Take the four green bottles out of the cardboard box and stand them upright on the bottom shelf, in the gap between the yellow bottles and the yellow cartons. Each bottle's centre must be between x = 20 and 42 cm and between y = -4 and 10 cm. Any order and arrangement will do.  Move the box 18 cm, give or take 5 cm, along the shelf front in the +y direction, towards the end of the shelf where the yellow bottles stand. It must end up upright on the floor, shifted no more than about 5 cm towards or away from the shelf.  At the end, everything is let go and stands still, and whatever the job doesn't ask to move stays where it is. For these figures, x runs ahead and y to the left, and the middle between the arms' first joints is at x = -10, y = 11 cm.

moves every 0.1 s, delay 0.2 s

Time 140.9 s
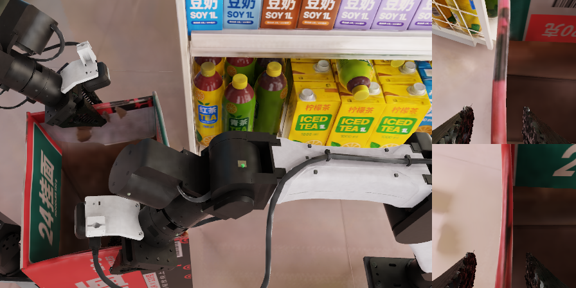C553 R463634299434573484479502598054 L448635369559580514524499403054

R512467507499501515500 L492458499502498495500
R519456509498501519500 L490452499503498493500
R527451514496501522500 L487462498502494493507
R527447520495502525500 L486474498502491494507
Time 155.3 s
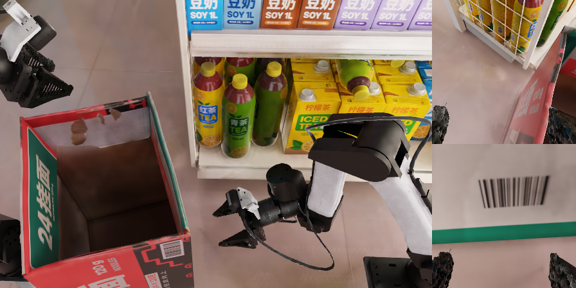C553 R503701343408534482482504598073 L433616375559568545561500421075

R509491495502495502500
R508492496502496502500
R507491497502497502500
R507491497502497502500
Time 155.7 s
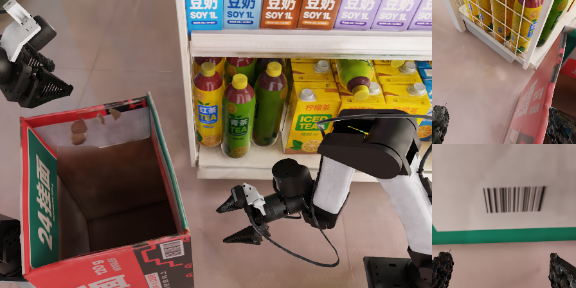C553 R504700342408534480480503598073 L433616375559568545561500421075

R505491498502497502500
R503494499501498502500
R502498499
hold
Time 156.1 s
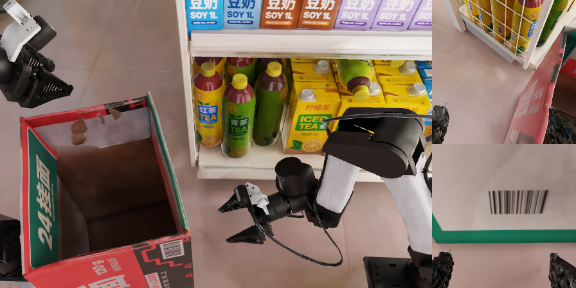C553 R505698342408532479478501597073 L433616375559568545561500421075

hold
hold
hold
hold
